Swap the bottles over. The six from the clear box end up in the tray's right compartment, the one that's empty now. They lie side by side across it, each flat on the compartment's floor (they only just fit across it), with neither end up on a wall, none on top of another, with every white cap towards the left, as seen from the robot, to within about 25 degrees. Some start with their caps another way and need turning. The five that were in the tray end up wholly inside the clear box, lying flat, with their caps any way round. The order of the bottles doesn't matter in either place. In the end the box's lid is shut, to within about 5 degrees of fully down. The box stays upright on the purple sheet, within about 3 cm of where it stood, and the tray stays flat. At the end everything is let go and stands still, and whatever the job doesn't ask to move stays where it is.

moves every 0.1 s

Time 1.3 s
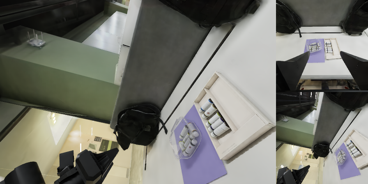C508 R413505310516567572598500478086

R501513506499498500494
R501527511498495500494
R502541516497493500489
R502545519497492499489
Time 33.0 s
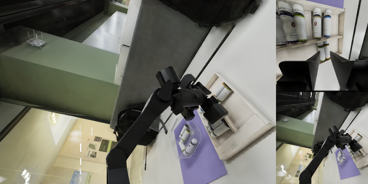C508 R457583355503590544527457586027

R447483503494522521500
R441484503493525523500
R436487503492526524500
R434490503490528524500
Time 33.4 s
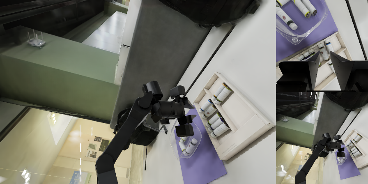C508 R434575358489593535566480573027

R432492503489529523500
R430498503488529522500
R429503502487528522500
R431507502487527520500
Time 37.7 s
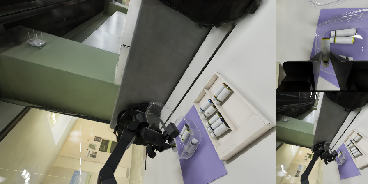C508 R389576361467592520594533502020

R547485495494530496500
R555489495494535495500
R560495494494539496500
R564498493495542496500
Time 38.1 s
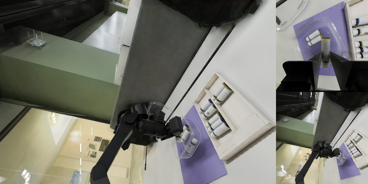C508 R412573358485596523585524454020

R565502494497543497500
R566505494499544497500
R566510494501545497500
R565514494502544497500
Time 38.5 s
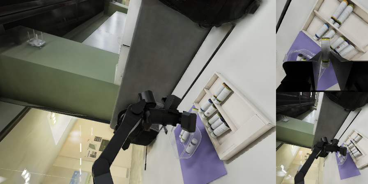C508 R436575355503597523550519416020

R562515494504542498500
R559514495505540498500
R549511496506533498500
R540509497506526498500
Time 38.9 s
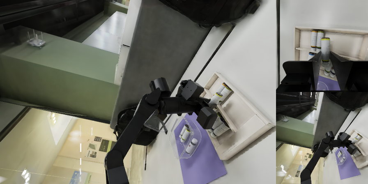C508 R461583350521595521496523403020

R523504499504515498500
R511501500502507499500
R502498502
hold
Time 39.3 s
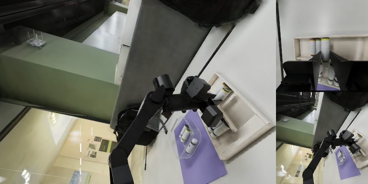C508 R465584349525595521487525404020

hold
R499498501
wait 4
R500500501
R499501500499501500500
R499506500
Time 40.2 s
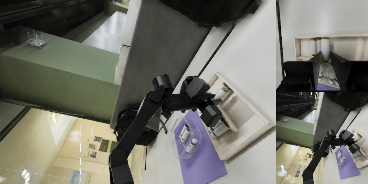C508 R465584349525594521486525404020

R499511500
R500513500
R500512500
R500507499
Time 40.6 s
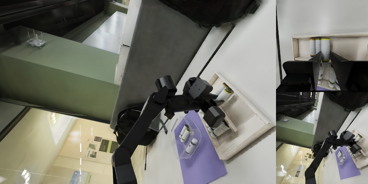C508 R465587350526594521486525404020

R500505499
R500505498
hold
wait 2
R500507500
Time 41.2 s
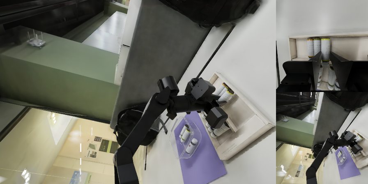C508 R465588349525595520486524404020

R500514500
R500511500500500500514
R500505500500500500510
R500500500500500500505
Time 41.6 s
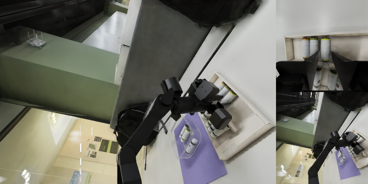C508 R464592349525595520486524404034

R500500500500500500495
hold
hold
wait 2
R500496500
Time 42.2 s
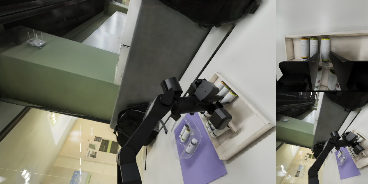C508 R464592349525595520486524404027

R500493499
R500486500
R500482500
R483479502499498502508
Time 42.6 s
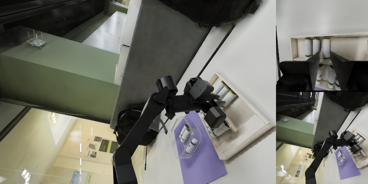C508 R464586349525595520486524404029

R467478505499496503508
R450478508499494505511
R444478509499493506506
R439481510499493507511
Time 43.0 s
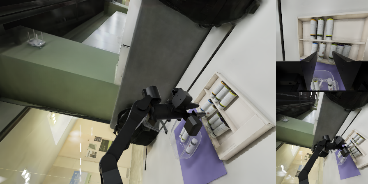C508 R448578353519596520491522403041

R436483511500492507506
R434489511501492507511
R434493511502493507506
R437500511502493506505
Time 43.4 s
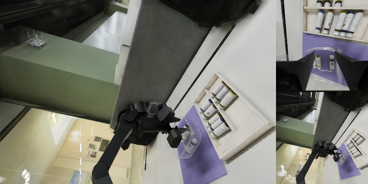C508 R419573359506597523500523403053

R440506511502494506500
R450510510502495505500
R459511509502496504500
R477507506501498502500
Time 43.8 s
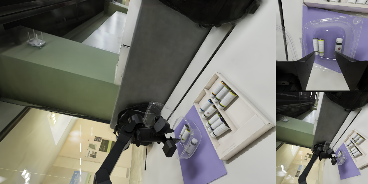C508 R401576363498596526505526404053

R489504502
R498501500
hold
hold
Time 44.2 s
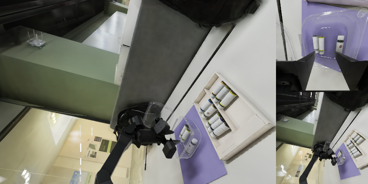C508 R399577363498597526505526404053

hold
R502502502501498500500
R503505503501497500500
R502511503
R501516503
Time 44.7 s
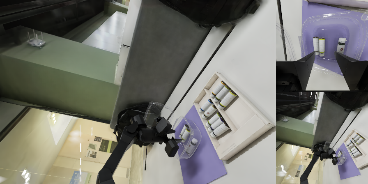C508 R401580364498596527507527404053

R500522504
R499525505
R500523504
R500517503
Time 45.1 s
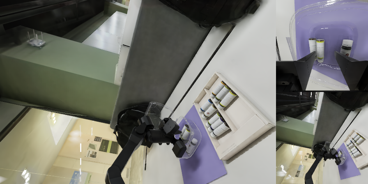C508 R401589365498596527507527404053

R500511502
R500508502
R500504501
hold
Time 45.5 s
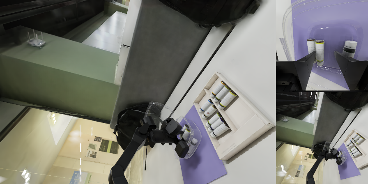C508 R401591366498596527507527404053

hold
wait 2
R500500499500500501494
R500502498499500501494
R500501498499500500489
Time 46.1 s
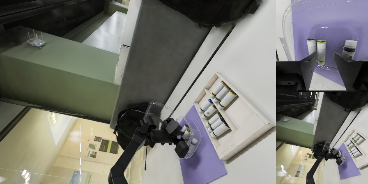C508 R400591366497596527507527404044

R500503496498500499493
R500504494497500500489
R500504494497500500500
R500503495498500500493
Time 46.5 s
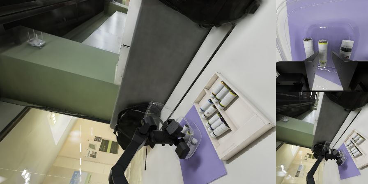C508 R400592364497597524507524403032

R501503496498500500494
R501503497
hold
R500501499500500500489
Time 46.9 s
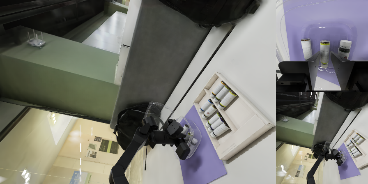C508 R401593363497597522507522403025

R500501499500500500494
R500501500500500500489
R500500500500500500494
R500501500500500500494
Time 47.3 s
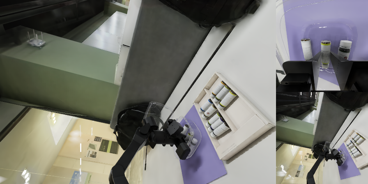C508 R401593363497597522507523403020

R500501500500500500490
R500500500500500500494
R499501499500500500494
R500500500500500500494
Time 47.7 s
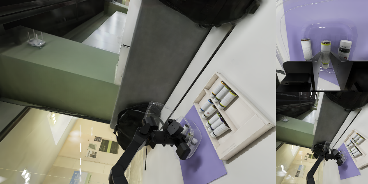C508 R401593363497597523507523403019

R500501500500500500504
hold
R500495499
R500490498
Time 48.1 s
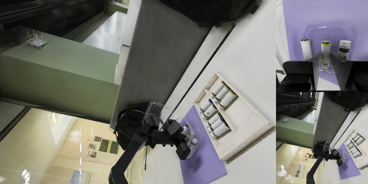C508 R401593363497597522507523403019

R500483496
R500476495
R501469493
R501466491
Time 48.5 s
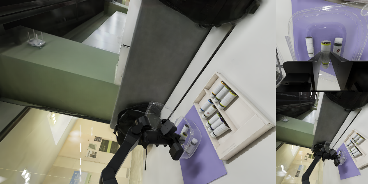C508 R401583360497597522507522403019

R517470489500501500500
R534476488500503500500
R551485486500505500500
R557490486500506500500
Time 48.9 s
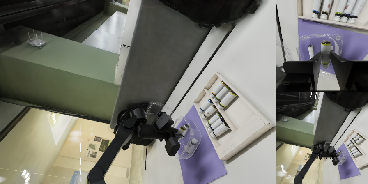C508 R415574355498598522502522402019

R561498486501506500500
R564502487501506500500
R565508487501506500500
R565511487501506500500
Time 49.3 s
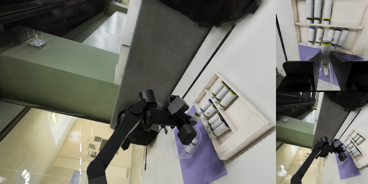C508 R440576349500597523494523403019

R562516487500506500500
R560518488500506499500
R549516491500504499500
R540513493501503499500
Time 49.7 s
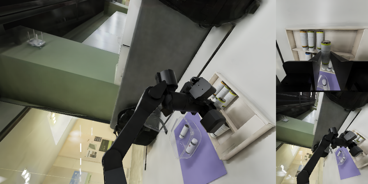C508 R460583344502597523487523404019

R524507497
R511502498
R503499500
hold
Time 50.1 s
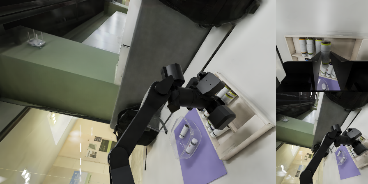C508 R466585342502597523486524404019

hold
hold
hold
R501505501500501500500
R501511501
